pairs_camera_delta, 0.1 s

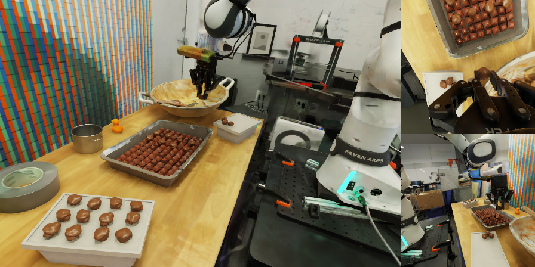R 7 -150 857, -13 88 46, -78 -38 50, 22. Camera 417, 11 -89 -44

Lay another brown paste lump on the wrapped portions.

position x=-98 y=+14 z=-8 rotation rx=-2.0 ry=+1.2 rz=-0.7 grip=-1
